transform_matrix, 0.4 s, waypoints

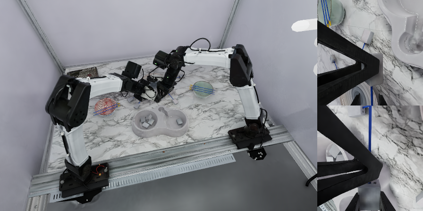R 272 -14 105, -14 39 -91, 61 -69 -39, 23. L 301 23 105, 11 -70 -71, -49 58 -65, 22. Camera -263 151 768, 58 -16 -80, -27 -96 0
right matrix: 0.779 0.611 -0.139 0.272 0.610 -0.688 0.393 -0.014 0.144 -0.391 -0.909 0.105; gripper: 0.023
left matrix: -0.863 -0.492 0.114 0.301 -0.422 0.580 -0.696 0.023 0.276 -0.649 -0.709 0.105; gripper: 0.022

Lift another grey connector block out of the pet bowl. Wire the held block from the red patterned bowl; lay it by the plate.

right matrix: 0.755 0.642 -0.131 0.280 0.636 -0.671 0.381 -0.025 0.157 -0.372 -0.915 0.103; gripper: 0.009
left matrix: -0.866 -0.483 0.130 0.303 -0.438 0.606 -0.664 0.051 0.242 -0.632 -0.736 0.124
